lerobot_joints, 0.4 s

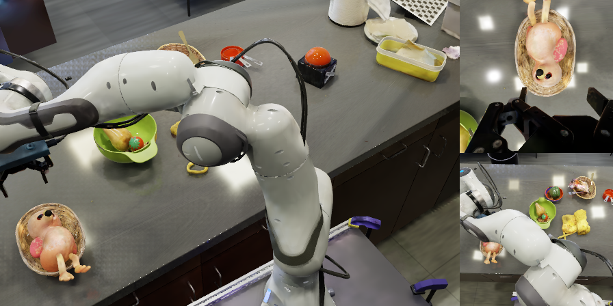R joints 45 20 1 -88 4 105 47, 436 482 207, -10 1 -99, 5 100 0, 88. Camera -443 454 1118, 58 -35 -73, -52 -85 0
{"j1.pos": 44.9, "j2.pos": 20.1, "j3.pos": 1.5, "j4.pos": -87.8, "j5.pos": 4.3, "j6.pos": 104.6, "j7.pos": 46.8, "grip.pos": 100}

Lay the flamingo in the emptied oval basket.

{"j1.pos": 44.8, "j2.pos": 20.3, "j3.pos": 1.5, "j4.pos": -87.5, "j5.pos": 4.4, "j6.pos": 104.4, "j7.pos": 46.6, "grip.pos": 100}
